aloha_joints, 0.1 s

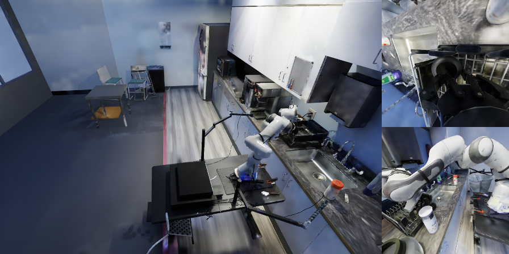R joints 23 56 18 -56 -38 88 48, 646 291 91, -1 -49 -87, 12 86 -49, 40. Camera -796 -1037 1280, 16 81 -56, 98 -19 0
[0.404, 0.970, 0.322, -0.971, -0.666, 1.539, 0.844, 0.46]

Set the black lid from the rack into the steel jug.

[0.380, 0.931, 0.342, -1.043, -0.658, 1.573, 0.872, 0.01]
